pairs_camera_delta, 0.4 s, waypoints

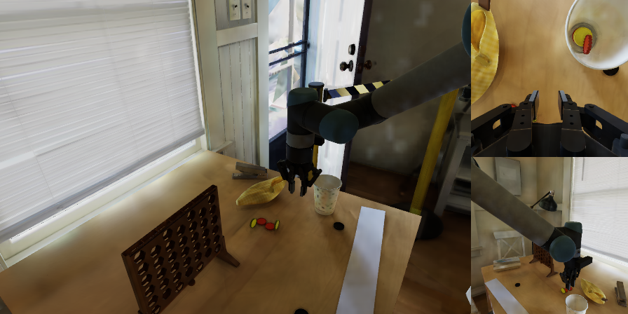R 188 96 892, 6 88 48, 83 22 -51, 26. Camera 633, -6 -88 -47

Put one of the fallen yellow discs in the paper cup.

position x=-64 y=+70 z=-12 rotation rx=-0.6 ry=-2.1 rz=-1.3 grip=+1
